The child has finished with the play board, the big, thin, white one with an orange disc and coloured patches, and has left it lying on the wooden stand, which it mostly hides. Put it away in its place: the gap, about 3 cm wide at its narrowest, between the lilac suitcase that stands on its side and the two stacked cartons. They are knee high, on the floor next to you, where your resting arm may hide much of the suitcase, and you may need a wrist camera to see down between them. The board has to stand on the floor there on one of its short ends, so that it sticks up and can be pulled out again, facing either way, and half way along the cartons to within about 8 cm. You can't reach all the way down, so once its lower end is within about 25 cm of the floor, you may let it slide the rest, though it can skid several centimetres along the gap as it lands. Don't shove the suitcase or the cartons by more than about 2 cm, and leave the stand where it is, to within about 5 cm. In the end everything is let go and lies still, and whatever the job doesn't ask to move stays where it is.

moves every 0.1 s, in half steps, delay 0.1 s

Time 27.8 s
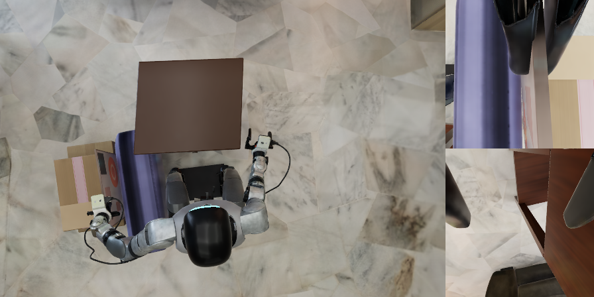C584 R560843291514540591598505482078e548784229 L402840222491590543599502517007e439770191

L497502505499506504494
L495502503499506504494
L497502503499506504494
L495502505499508504494
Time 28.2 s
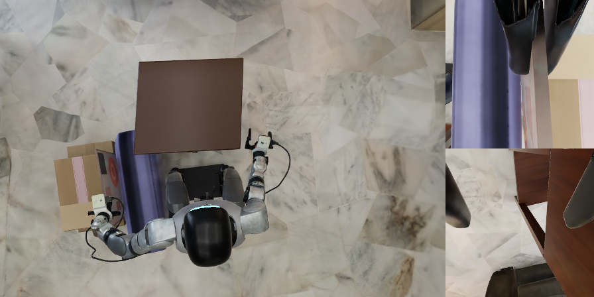C584 R560843291514540591598505482078e548784229 L402842222490590543598502518007e439772193

L494498507500508502494
L494496507500508502494
L495492505499506504494
L495492505499506504494
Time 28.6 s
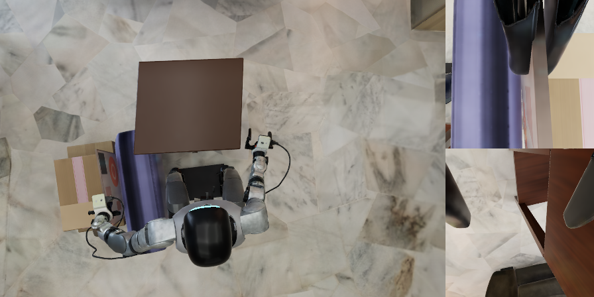C584 R560843291514540591598505482078e548784229 L402842222491590543598502517007e439772195

L496492509501508504494
L494492507502506502494
L495494505
L495494505
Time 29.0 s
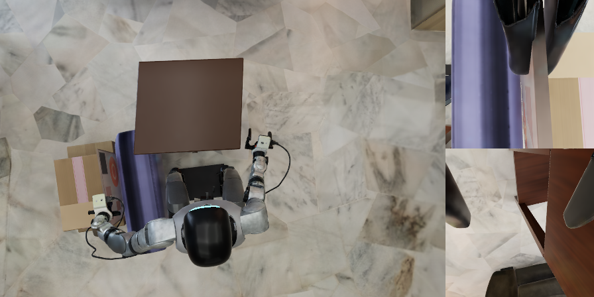C584 R560843291514540591598505482078e548784229 L402842222491590543599502515007e439772194

L495496503
L495496503
L498498502
hold
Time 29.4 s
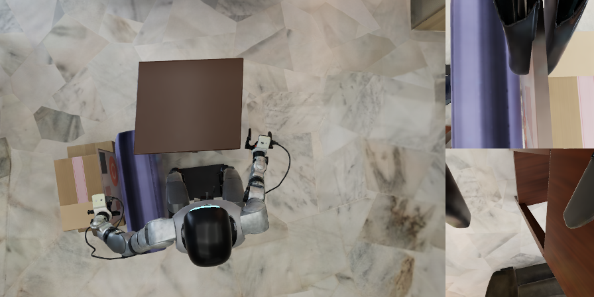C584 R560843291514540591598505482078e548784229 L402842223491590543599503514007e438772194

hold
hold
L500498500500500500529
L500498500500500500529
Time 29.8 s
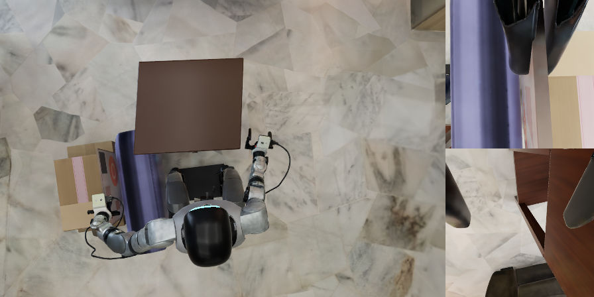C584 R560843291514540591598505482078e548784229 L402841223491589544599503514010e438772194

L501498496498500500540
L506502489495498497525
L510490490497498497520
L514480493497498497510
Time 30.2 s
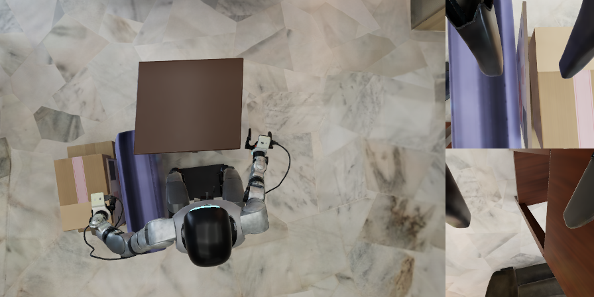C584 R560843291514540591598505482078e548784229 L401839224490589545599504513057e438770193

L516472500498498498505
L511482505
L512482503
L511478496
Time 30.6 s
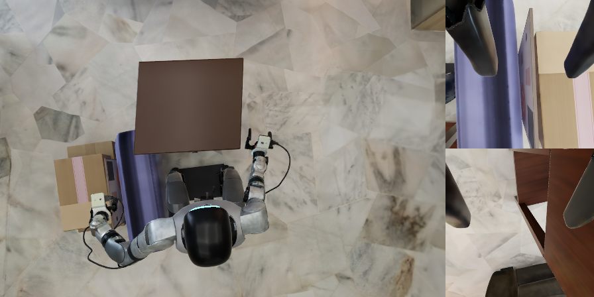C584 R560843291514540591598505482078e548784229 L403835225491589545599504513062e438767187

L513472495
L514470501
L514468501
L513468499
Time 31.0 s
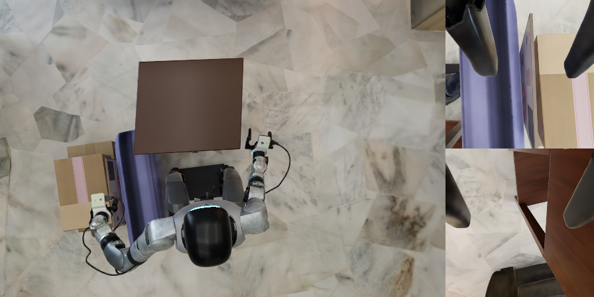C584 R560843291514540591598505482078e548784229 L405830224491589545599504513062e438764183

L509478498
L509478498500498500508
L509476496498498500508
L511470496498498500505
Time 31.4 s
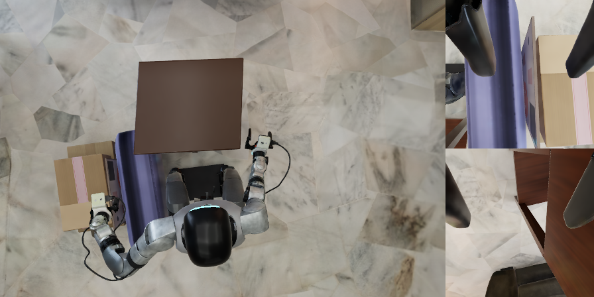C584 R560843291514540591598505482078e548784229 L407825225491589545599504513069e438760180

L511468498
L511468496
L511468496
L507478495
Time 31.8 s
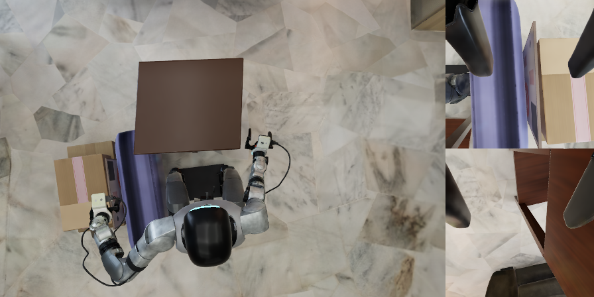C584 R560843291514540591598505482078e548784229 L409820225491589545599503513070e439757177

L503488497
L497496493
L498500491
L498500489
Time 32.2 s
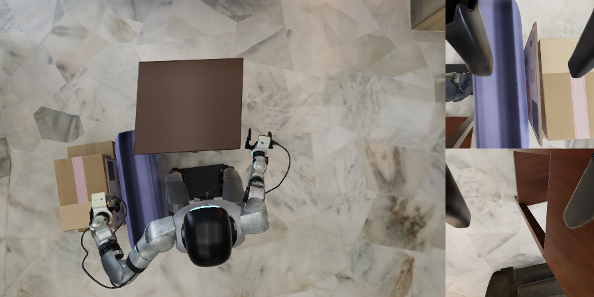C584 R560843291514540591598505482078e548784229 L409818226491589545599503513070e439756177

L498500489
L498500491
L499502494
L501502496
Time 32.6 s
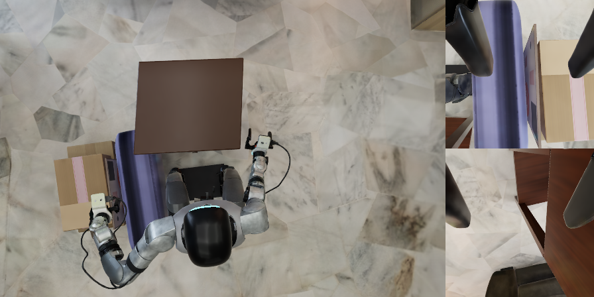C584 R560843291514540591598505482078e548784229 L409818225491589544599503514070e439756176

hold
hold
hold
hold
